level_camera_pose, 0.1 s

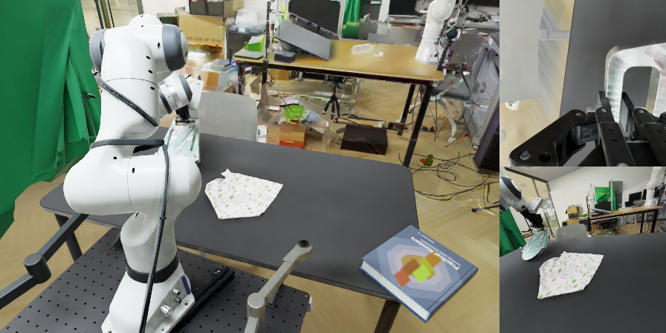R -270 628 1323, 11 85 52, -13 53 -84, 16. Camera 778, 0 55 83, 100 0 0
R433657581511585552487553416016

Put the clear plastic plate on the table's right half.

R440645572524576561473565430000
